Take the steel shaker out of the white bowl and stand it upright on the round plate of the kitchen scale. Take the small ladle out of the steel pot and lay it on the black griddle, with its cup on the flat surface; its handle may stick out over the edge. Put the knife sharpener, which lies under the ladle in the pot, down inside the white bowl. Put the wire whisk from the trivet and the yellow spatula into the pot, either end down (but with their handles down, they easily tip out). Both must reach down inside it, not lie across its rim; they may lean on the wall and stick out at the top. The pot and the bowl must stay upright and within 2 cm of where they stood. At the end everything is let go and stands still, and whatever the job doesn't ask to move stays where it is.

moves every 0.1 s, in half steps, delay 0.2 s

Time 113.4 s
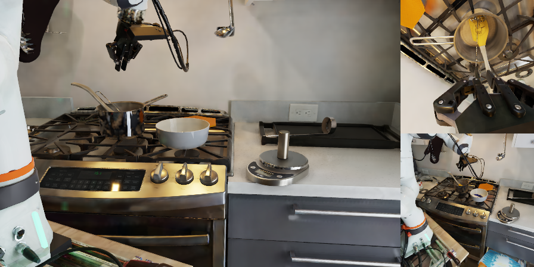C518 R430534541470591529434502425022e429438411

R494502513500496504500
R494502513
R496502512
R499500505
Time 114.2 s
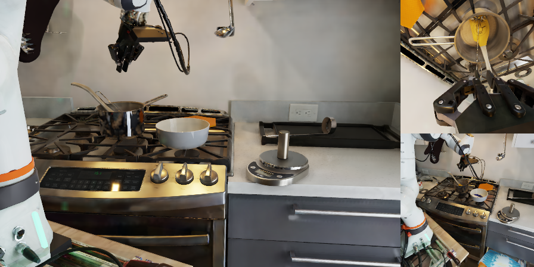C518 R431535543467590528434500425022e432440412

hold
hold
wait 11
R501502497
R501502497
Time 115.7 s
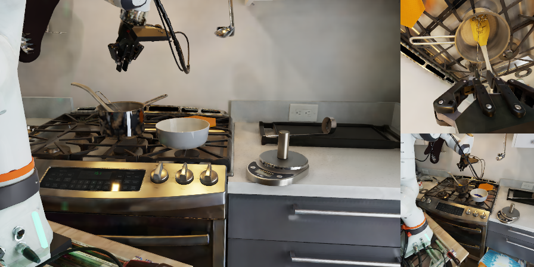C518 R431535543468590528435500424022e432440412

hold
hold
hold
hold
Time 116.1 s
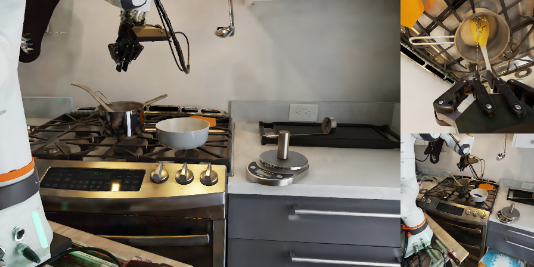C518 R430535543468590528435500424022e432440412

done
